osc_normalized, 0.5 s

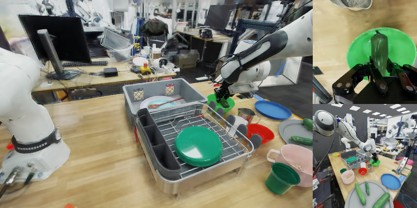R 782 6 70, 24 -4 -97, 9 100 -2, 32. Camera 187 572 523, 80 -24 -55, -28 -96 2

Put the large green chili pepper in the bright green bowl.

[-0.003, -0.002, -0.098, 0.000, 0.000, 0.000, 0.28]
